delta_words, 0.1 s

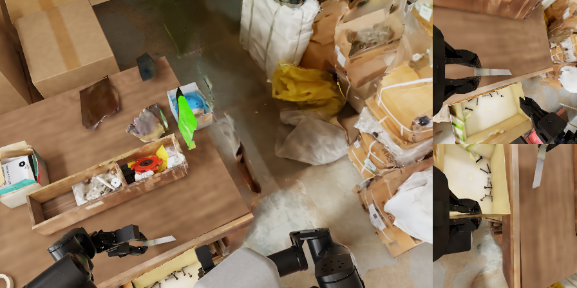R -40 1372 192, -17 91 37, 92 1 40, 4. L -265 1298 265, 49 86 16, 23 5 -97, 21. Camera 2140, 0 88 47, 100 0 0

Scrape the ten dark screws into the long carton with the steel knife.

R right 12 up 4 near 1 tipright 1 close 4 L left 9 up 10 away 10 tipaway 1 ccw 2 tipleft 1 close 21
